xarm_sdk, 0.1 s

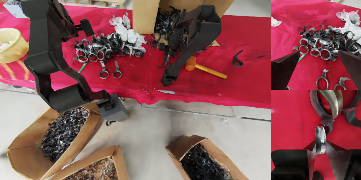R 195 -343 65, -2 1 -100, -46 -89 0, 16. L 354 229 270, 75 -1 -66, -1 -100 0, 86. Camera -187 109 546, 37 -16 -92, -39 -92 0
right.set_servo_cartesian([194.7, -342.9, 65.4, 179.8, 1.2, -27.3])
right.set_gripper_position(157)
left.set_servo_cartesian([353.6, 229.0, 269.7, 179.9, -48.6, -0.7])
left.set_gripper_position(850)

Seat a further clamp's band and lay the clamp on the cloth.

right.set_servo_cartesian([194.6, -342.8, 65.9, 179.8, 1.2, -27.3])
right.set_gripper_position(0)
left.set_servo_cartesian([353.6, 229.0, 269.7, 180.0, -48.6, -0.8])
